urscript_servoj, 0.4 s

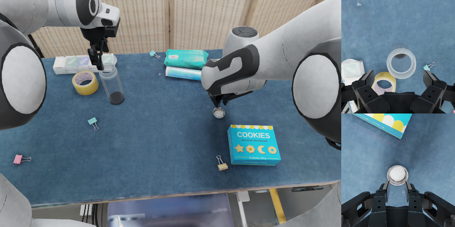R joints -2 17 9 -130 -5 147 121, 530 -178 78, 0 0 -100, -42 91 0, 28. L joints 1 11 0 -113 0 123 46, 593 265 228, -1 0 -100, -100 -1 1, 85. Camera -1 4 800, 55 2 -84, 4 -100 0
servoj([-0.0340, 0.2997, 0.1637, -2.2728, -0.0796, 2.5641, 2.1101]) # right
rq_move(171) # right
servoj([0.0217, 0.1939, 0.0050, -1.9641, -0.0026, 2.1493, 0.8074]) # left
rq_move(0) # left

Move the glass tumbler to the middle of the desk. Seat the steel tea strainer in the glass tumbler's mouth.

servoj([-0.0323, 0.3029, 0.1623, -2.2686, -0.0820, 2.5619, 2.1130]) # right
rq_move(170) # right
